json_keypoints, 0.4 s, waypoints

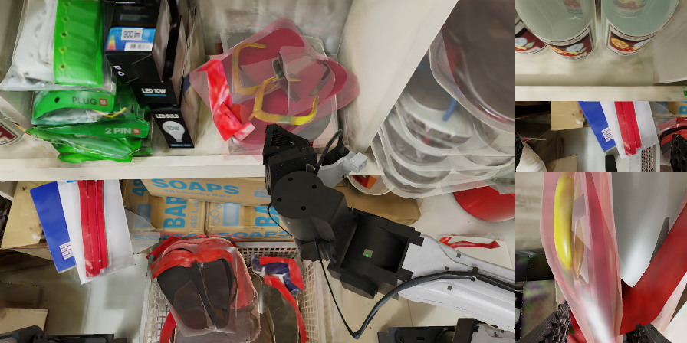R 316 -39 593, 93 25 -27, -26 -8 -96, 38. L 277 416 639, 47 -1 -88, -1 -100 1, 94. Camera 58 -2 1060, 40 -2 -92, -2 -100 1
{"right": {"points": [204.4, -68.6, 625.8, 323.5, -36.3, 621.3, 308.4, -41.1, 565.3]}, "left": {"points": [220.4, 417.7, 745.2, 276.3, 359.5, 639.7, 277.5, 473.4, 639.0]}}

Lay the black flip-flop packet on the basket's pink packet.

{"right": {"points": [147.6, -96.8, 621.1, 260.3, -46.2, 616.7, 246.4, -55.1, 559.8]}, "left": {"points": [220.3, 417.8, 745.3, 276.2, 359.5, 639.8, 277.4, 473.4, 639.0]}}
